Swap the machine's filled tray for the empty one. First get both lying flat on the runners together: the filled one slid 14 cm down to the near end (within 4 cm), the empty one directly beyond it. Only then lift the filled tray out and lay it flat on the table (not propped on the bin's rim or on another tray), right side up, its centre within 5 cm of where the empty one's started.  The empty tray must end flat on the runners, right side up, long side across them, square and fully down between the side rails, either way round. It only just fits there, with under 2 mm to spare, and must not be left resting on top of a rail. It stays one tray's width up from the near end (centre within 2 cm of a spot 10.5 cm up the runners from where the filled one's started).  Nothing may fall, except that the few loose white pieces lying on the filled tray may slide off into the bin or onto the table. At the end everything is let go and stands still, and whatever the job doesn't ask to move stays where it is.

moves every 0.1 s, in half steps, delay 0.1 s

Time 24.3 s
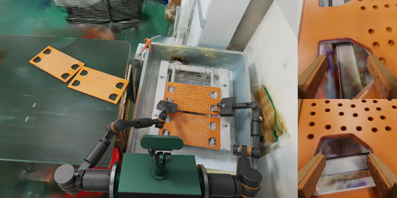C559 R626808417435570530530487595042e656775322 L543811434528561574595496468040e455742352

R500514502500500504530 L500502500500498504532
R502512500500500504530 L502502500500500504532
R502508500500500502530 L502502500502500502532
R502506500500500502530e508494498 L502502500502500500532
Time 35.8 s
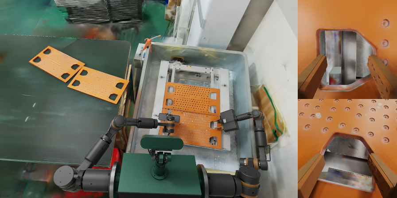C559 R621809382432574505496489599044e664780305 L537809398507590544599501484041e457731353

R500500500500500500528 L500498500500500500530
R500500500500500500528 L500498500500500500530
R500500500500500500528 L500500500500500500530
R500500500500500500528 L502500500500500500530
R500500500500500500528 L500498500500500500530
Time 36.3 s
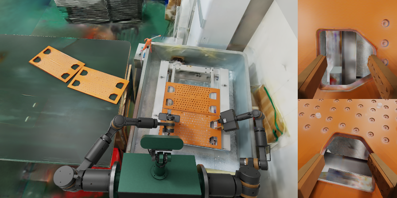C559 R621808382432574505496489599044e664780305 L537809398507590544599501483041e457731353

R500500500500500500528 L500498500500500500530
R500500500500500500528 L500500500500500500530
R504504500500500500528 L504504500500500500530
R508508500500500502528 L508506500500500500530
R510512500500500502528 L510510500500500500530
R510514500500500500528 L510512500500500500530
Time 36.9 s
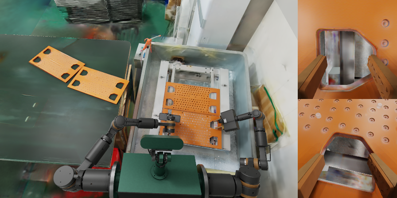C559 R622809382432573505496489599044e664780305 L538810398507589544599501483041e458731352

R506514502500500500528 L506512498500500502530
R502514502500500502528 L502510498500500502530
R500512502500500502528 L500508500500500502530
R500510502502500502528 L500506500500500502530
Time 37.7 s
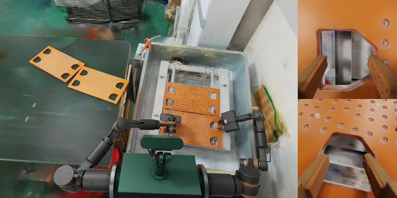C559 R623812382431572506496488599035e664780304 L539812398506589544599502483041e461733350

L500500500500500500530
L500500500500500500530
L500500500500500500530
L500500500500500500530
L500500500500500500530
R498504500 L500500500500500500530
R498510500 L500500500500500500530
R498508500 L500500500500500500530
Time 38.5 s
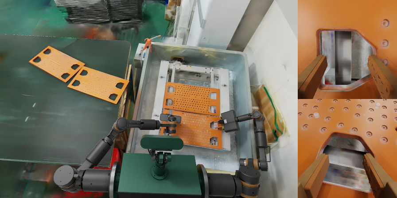C559 R623812383431572506496488599035e664780304 L539812398506589544599502484041e460733350

R498508500 L500500500500500500530
R500504500500500500538 L500500500500500500530
R500500500500500500538 L500500500500500500530
R500500500500500500531 L500500500500500500530
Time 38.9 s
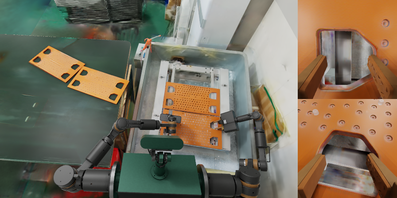C559 R623814382431572506496488599041e664781304 L539812398506589544599502484041e460733350

R500500500500500500531 L500500500500500500530
R500500500500500500531 L500500500500500500530
R500496500500500500531 L500496500500500500530
R500490500500500500531 L500490500500500498530
R500484498500500498531 L500488500500500498530
R500482498500502498531 L500486500500500498530
R500480496500502498531 L502484498500500498530
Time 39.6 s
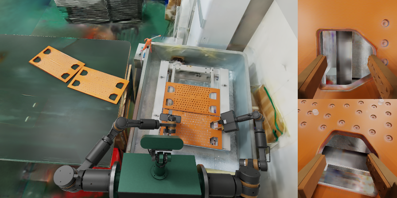C559 R623812382431572506496488599041e664781304 L539811398506589544599501483041e460732351

R500480496498500498531 L500482500500500498530
R500488498498500500531 L500488500500500498530
R500496500500500500531 L500496502500500500530
R500500500500500500531 L502500500500500500530
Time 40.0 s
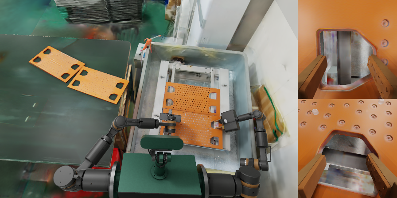C559 R623809382432573506496489599041e665780304 L539808398507590544599501483041e459731352

R500500500500500500531 L502500500500500500530
R500500500500500500531 L500498500500500500530
R500500500500500500531 L500498500500500500530
R500500500500500500531 L500500502500500500530
R500500500500500500531 L500500500500500500530
R500482498500500500531 L500482498500500500530
R498464496500500500531 L500464496500500500530
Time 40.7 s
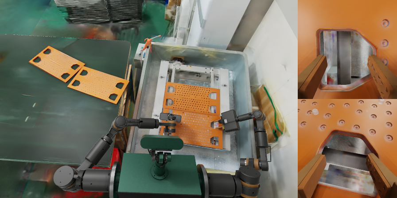C559 R623809381432573506496489599041e665779305 L539808397507590544599501483041e458730352

R484444497500502500531 L484444501500502500530
R470432497500502500531 L470430505500502500530
R434442505500506500531 L437438523500504500530
R404456512500508500531 L409454534500508500530
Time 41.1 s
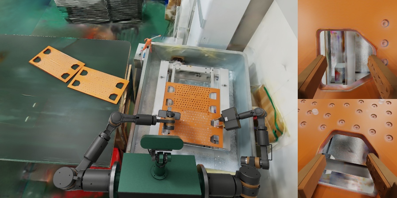C559 R617797381432573506498489599041e665778307 L534796398507590544598501482041e452723357

R386462513500508500531 L390462543500508500530
R384466513500508500531 L388466543500508500530
R383468515500508502531e462500542 L388468545500508500530
R381468516498508502531e458496546 L388466545500508500530
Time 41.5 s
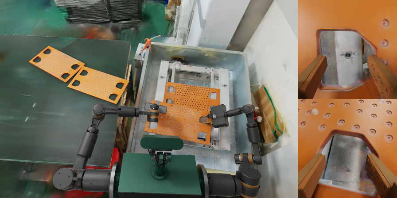C559 R594790384433573511504490599041e657780314 L512788406510590543597501476041e428718365

R382470513498508500531 L388468541498508500530
R380468514500508500531 L386470543498508500530
R378472512500508500531 L388474541500508500530e392478495
R378476510500508500531 L388476541500508500530e395478487
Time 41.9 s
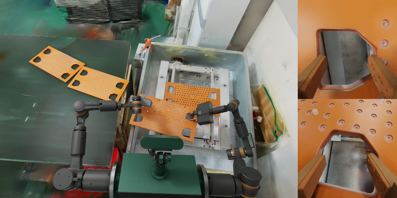C559 R569784387434573514511491599041e646779324 L488782415513590541595500469041e404715367

R376480506498510502531 L388482539498510500530
R376484504498510502531 L388486539498510500530
R376490502498510502531e401506531 L390492537498510500530
R378494498498510502531e395508523 L394496535498510502530
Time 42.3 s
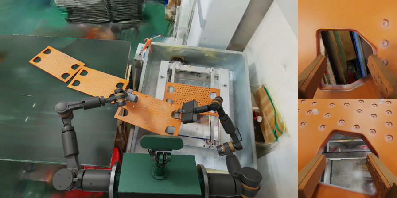C559 R543780389435573519519492598041e630778333 L465779423516591539592500461041e384714364

R374496494498510502531 L391500531496510502530e429496471
R376500494496512502531 L391502529496510500530e432496469
R375500490498510502531 L391502523498508500530
R375500486498508502531e386502495 L390504513498508502530
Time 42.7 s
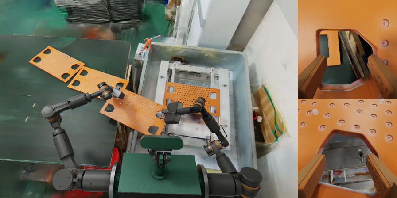C559 R517780388436573524528493596041e610779337 L443779429518592535588500453041e368714357

R377502478496506502531e381504483 L390504501496506502530
R374500470496504504531 L387506491496504500530
R380504465496504502531 L385508479498502500530
R380506461496502502531e403490472 L384508469498500500530
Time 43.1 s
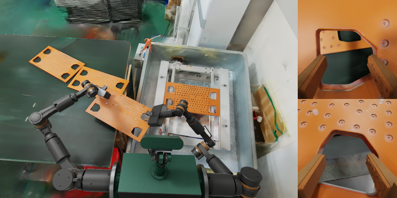C559 R492781384437573526532495594041e588778335 L419780429519593532586500449041e354716348

R382506455496500502531e404490466 L386508459498500502530e431502433
R388508451496498502531 L388510455498498502530e435500429
R388506451496498502531 L386510451498498500530
R392508453496500502531 L386510451498498500530
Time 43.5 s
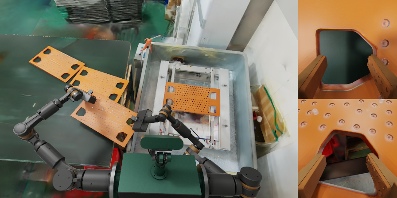C559 R468783376436573524532497595041e570774329 L395782420518593531586500449041e340718334

R388506451498500502531 L388510451496498500530
R388508451496498502531 L388510451496498500530
R394518453498498502531 L392520453498496502530
R398530455498498502531 L398532455498496502530
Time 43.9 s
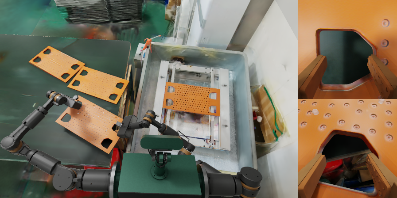C559 R444786366435572523532499595041e555768324 L371784410517594530586500450041e330721319

R428552467498498500531e465476482 L428556467498498500530
R457568480498500500531e488494491 L457576478498498498530
R484566493500500500531 L481570487498498500530
R496552496500500500531 L494556492498500500530
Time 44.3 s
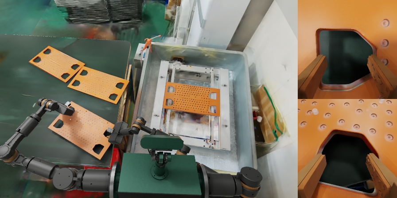C559 R431798361435572522531499595041e548764320 L358796405517594530587500450041e326724309

R500536498500500500531 L500540496498500500530
R500526498500500500531 L500530496498500500530e500494502
R498512500500500500480e506498508 L500514498500498500480e500492500
R498502500500500500481e504494510 L498500500500498500480
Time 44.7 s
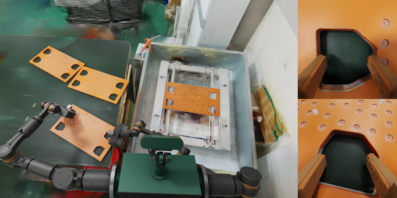C559 R431804360434572521531500595040e549767318 L358803404517594529587500451040e326725310

R502500502500500500484 L502500500500500498483
R500500500500500500495 L502502498500502500495
hold
L500500500
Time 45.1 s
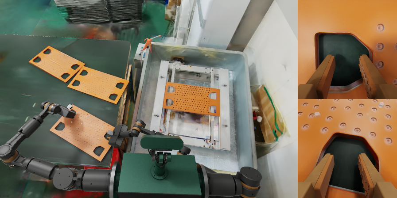C559 R431804360434572521531500595024e549766319 L358803404517594529587500451024e326725310

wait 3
R500480500 L500478500
R502460500 L500458498
R514436495 L498432496
R526424491 L494416490
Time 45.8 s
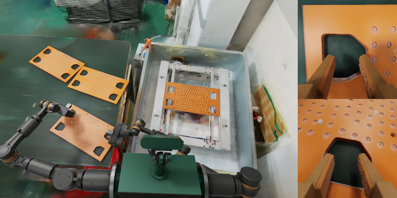C559 R431799360434572522531500595024e549765320 L358797404517594529587500450024e326724309

R526438493 L494426492
R522456495 L494446494
R512478499 L496474496
R502494502 L500492500
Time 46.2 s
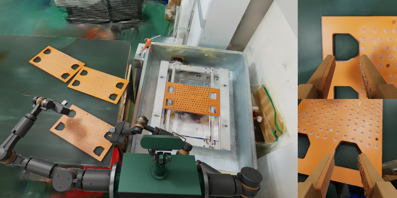C559 R436787358434572522531499595024e552764323 L357784402517594529587500450024e325722307

hold
hold
hold
hold
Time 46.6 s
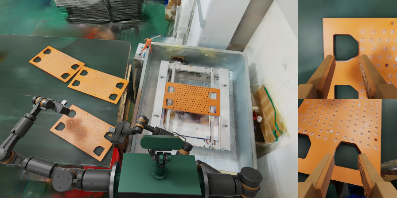C559 R436787358434572522531499595024e552764324 L357783402517594529587500450024e325721307

hold
hold
hold
hold
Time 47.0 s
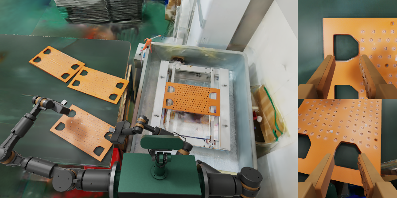C559 R436787358434572522531499595024e552764324 L357783402517594529587500450024e325721307

hold
hold
hold
hold
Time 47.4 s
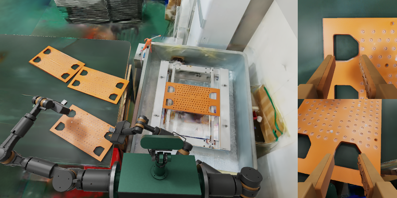C559 R436787358434572522531499595024e552764324 L357783402517594529587500450024e325721307

done
